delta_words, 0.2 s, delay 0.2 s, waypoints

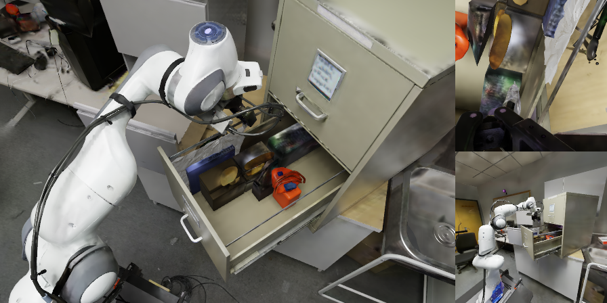R 29 664 565, 18 96 22, -75 -1 66, 87. Camera 1104, 1 83 56, 100 -1 0

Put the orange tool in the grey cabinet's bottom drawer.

R right 23 down 8 near 26 tipaway 5 cw 22 tipleft 2 open 1
